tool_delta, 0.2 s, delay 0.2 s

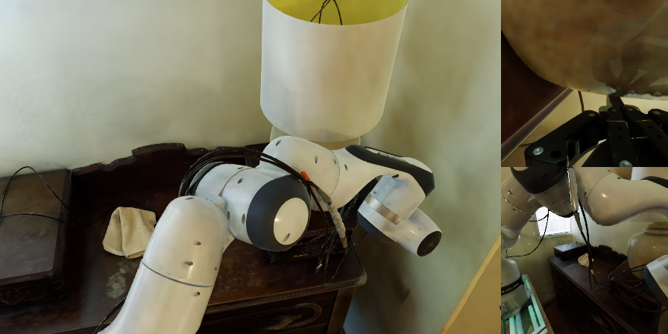R 270 852 889, -31 26 91, 25 -91 34, 0. Camera 1018, 0 68 73, 100 0 0

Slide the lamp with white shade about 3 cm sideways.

R506498499500501500500
